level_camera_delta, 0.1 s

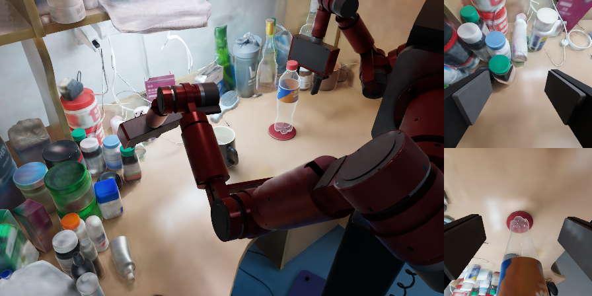R 273 649 1043, -13 98 -14, 66 -2 -75, 77. L -209 633 755, -35 78 52, 82 -1 57, 62. Camera 798, 0 66 75, 100 0 0

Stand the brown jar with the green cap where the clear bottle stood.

R500500500500500500499 L477507487497494499501
